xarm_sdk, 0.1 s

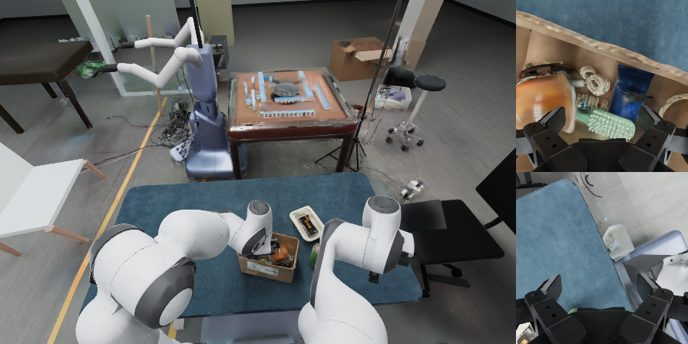R 210 -417 282, -9 -21 -97, -92 40 0, 85. L 367 -50 104, 0 0 -100, -2 100 0, 85. Camera -89 -46 1090, 68 -1 -73, -5 -100 -3
right.set_servo_cartesian([210.3, -417.4, 282.4, -180.0, -13.0, -113.6])
right.set_gripper_position(849)
left.set_servo_cartesian([366.6, -50.0, 104.4, -180.0, -0.1, -178.7])
left.set_gripper_position(848)

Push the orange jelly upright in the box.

right.set_servo_cartesian([210.3, -417.4, 282.3, -180.0, -13.0, -113.6])
left.set_servo_cartesian([367.6, -48.4, 113.7, -179.9, 0.0, -178.7])
left.set_gripper_position(850)
